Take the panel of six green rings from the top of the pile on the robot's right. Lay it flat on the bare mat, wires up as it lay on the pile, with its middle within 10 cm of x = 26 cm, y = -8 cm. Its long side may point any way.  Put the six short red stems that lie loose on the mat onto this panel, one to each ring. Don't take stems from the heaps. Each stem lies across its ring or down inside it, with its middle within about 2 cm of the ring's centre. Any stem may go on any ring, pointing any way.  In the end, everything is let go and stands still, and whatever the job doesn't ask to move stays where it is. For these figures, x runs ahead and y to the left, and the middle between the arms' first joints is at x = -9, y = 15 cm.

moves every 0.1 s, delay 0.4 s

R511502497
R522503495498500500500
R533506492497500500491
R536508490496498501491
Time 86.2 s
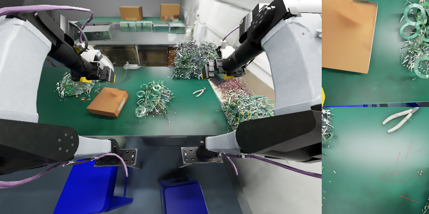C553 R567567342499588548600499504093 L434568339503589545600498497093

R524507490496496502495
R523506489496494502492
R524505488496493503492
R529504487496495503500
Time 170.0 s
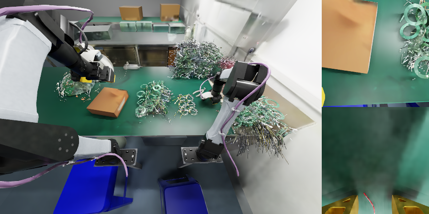C553 R607640365523597502494500600025 L434568339503589545600498497093

R505505494499502500495
R504505494499502500495
R504505495499502500495
R503506495499502500495
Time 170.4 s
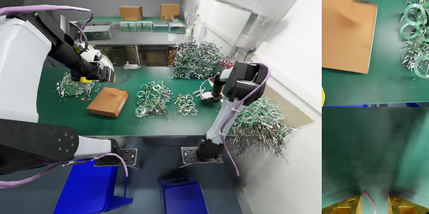C553 R608640365524597501494500600018 L434568339503589545600498497093

R503506495499502501495
R503506495499502501495
R502505495498502501495
R501505495
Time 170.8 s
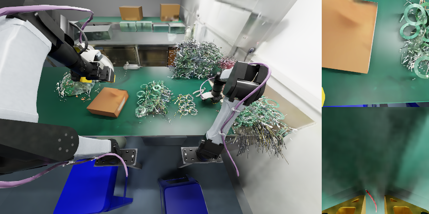C553 R608640365525597501494500600011 L434568339503589545600498497093

R500505496
R501505497
R501505497
R501497497
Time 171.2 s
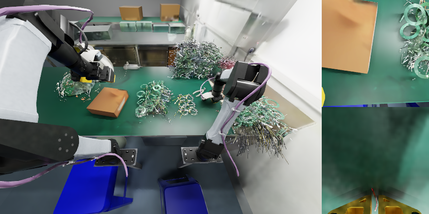C553 R609640365526597502495500600002 L434568339503589545600498497093

R501490497
R501475497
R501460497
R499439498500503501500
R495422501501503500500
R479431502501511500500
R464444501501519500500
R452461499500524501500
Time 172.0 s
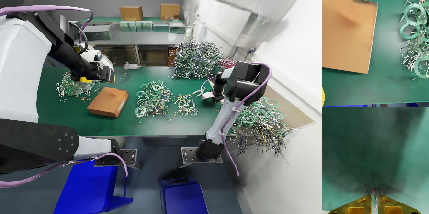C553 R610637364525597500496502600002 L434568339503589545600498497093

R447471499499527501500
R451477500499530500500
R454483500499532499500
R454487499498532499500
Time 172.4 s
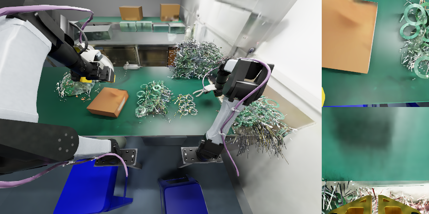C553 R606625368525597498506500600001 L434568339503589545600498497093

R454487499498532499500
R454485500498532499500
R453484500498532500500
R452485498500532501500
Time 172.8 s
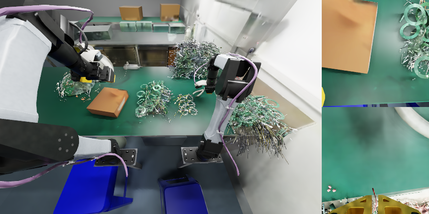C553 R591622371523597493531500595001 L434568339503589545600498497093

R451486496502531502500
R450486495503531503500
R449485499505531504500
R448486502506531505500
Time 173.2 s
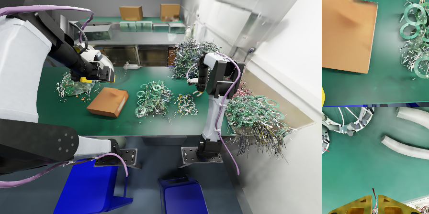C553 R579622375522597487556498583001 L434568339503589545600498497093

R449487502506530506500
R461487499504523505500
R465487498503521506500
R467487498503519506500
